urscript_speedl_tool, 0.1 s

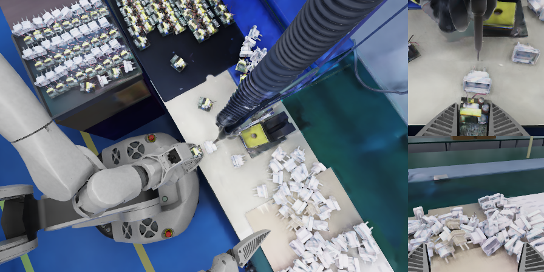R 177 577 -231, 88 44 18, 20 0 -98, 119. L -29 673 47, 48 83 28, 50 0 -87, 38. Base. Camera 710, 0 99 15, 100 0 0

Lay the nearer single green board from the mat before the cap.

speedl(in_tool([0.000, 0.000, 0.000, 0.00, 0.00, 0.00]), a=5) # right
rq_move(3) # right
speedl(in_tool([-0.019, 0.006, 0.022, 0.03, -0.01, -0.01]), a=5) # left
rq_move(198) # left
set_base([0.000, 0.000, 0.00])
